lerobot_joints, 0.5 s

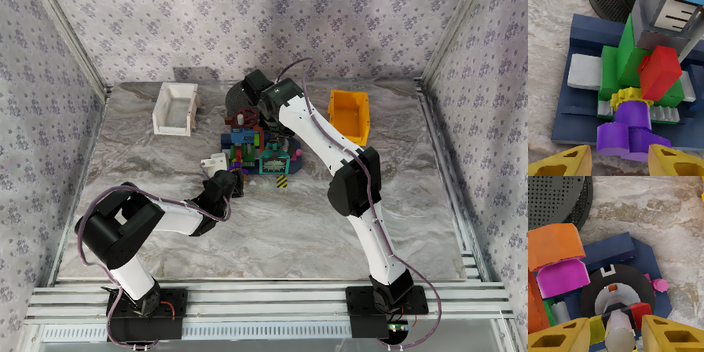R joints 37 133 136 -76 22 50, 442 -48 163, 44 -15 -89, -30 -95 1, 27. L joints -42 98 32 34 -27 -33, 352 103 63, 87 -14 -48, -1 -97 25, 28. Camera -161 -6 947, 49 1 -87, -1 -100 -1
{"right_j1.pos": 37.2, "right_j2.pos": 133.0, "right_j3.pos": 135.7, "right_j4.pos": -76.0, "right_j5.pos": 22.0, "right_j6.pos": 50.3, "right_grip.pos": 29, "left_j1.pos": -42.3, "left_j2.pos": 97.6, "left_j3.pos": 31.7, "left_j4.pos": 33.7, "left_j5.pos": -27.4, "left_j6.pos": -33.2, "left_grip.pos": 30}

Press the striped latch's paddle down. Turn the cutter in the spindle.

{"right_j1.pos": 37.2, "right_j2.pos": 133.0, "right_j3.pos": 135.7, "right_j4.pos": -76.0, "right_j5.pos": 22.0, "right_j6.pos": 50.3, "right_grip.pos": 29, "left_j1.pos": -40.4, "left_j2.pos": 98.3, "left_j3.pos": 30.1, "left_j4.pos": 37.6, "left_j5.pos": -23.8, "left_j6.pos": -35.1, "left_grip.pos": 30}
